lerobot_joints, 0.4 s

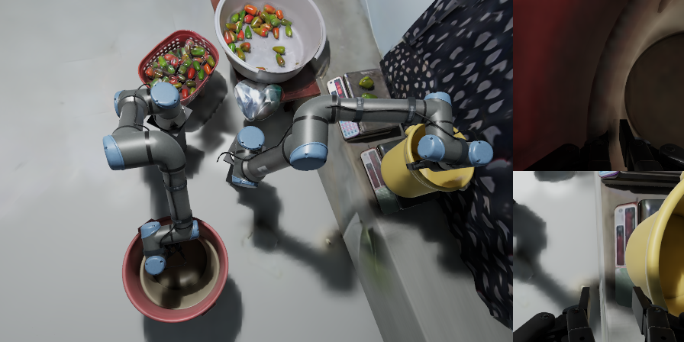R joints -161 -111 -52 -109 101 -114, 117 -820 917, 16 8 -98, 66 -75 5, 39. L joints 126 -138 -90 -63 92 248, -538 -40 371, 32 18 -93, -49 -81 -32, 13. Camera -548 -241 2000, 31 -3 -95, 41 -90 17
{"right_j1.pos": -161.0, "right_j2.pos": -110.9, "right_j3.pos": -51.7, "right_j4.pos": -109.0, "right_j5.pos": 100.5, "right_j6.pos": -114.3, "right_grip.pos": 45, "left_j1.pos": 126.4, "left_j2.pos": -138.3, "left_j3.pos": -89.8, "left_j4.pos": -63.3, "left_j5.pos": 92.4, "left_j6.pos": 248.2, "left_grip.pos": 14}

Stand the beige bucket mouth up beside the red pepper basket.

{"right_j1.pos": -161.0, "right_j2.pos": -110.9, "right_j3.pos": -51.7, "right_j4.pos": -109.0, "right_j5.pos": 100.5, "right_j6.pos": -114.3, "right_grip.pos": 45, "left_j1.pos": 126.3, "left_j2.pos": -136.9, "left_j3.pos": -90.2, "left_j4.pos": -63.9, "left_j5.pos": 92.4, "left_j6.pos": 248.2, "left_grip.pos": 0}
